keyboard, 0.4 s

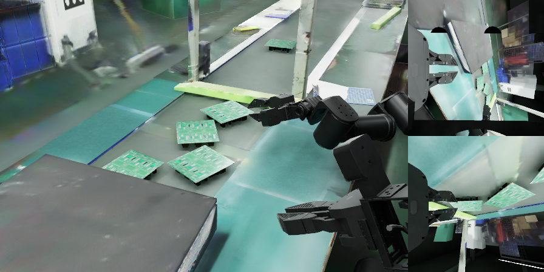R 164 606 1236, -52 43 74, -21 -90 37, 18. L 141 457 521, -52 58 62, 77 1 64, 18. Camera 664, 0 50 87, 100 1 0

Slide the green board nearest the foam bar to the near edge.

R> a12 f32 w26 x1 L> x1
